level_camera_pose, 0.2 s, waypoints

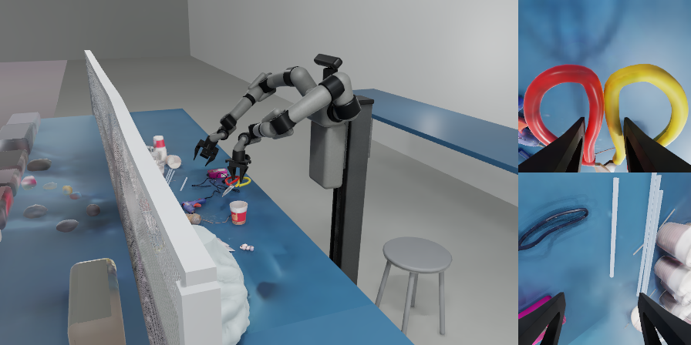R -285 717 2128, -49 87 10, -87 -49 2, 59. L -97 736 1922, -6 98 -17, 95 1 -31, 32. Camera 843, 0 34 94, 100 0 0
R429679782451587510413451502059 L476684730494598483595501469032

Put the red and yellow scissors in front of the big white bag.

R429679782451587510413451502060 L476683730496598483596499472000
